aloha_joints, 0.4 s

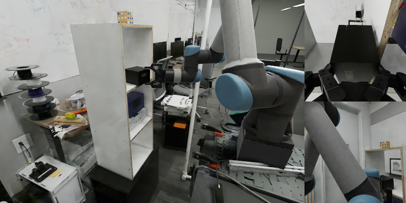R joints -231 -64 122 -57 13 -91, 571 -113 45, 90 44 0, 0 0 -100, 70. Camera 162 617 269, 41 -81 -41, -89 -45 0
[-4.035, -1.117, 2.132, -0.998, 0.223, -1.586, 0.82]

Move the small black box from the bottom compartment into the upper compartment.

[-4.034, -1.107, 2.135, -1.012, 0.224, -1.585, 0.35]
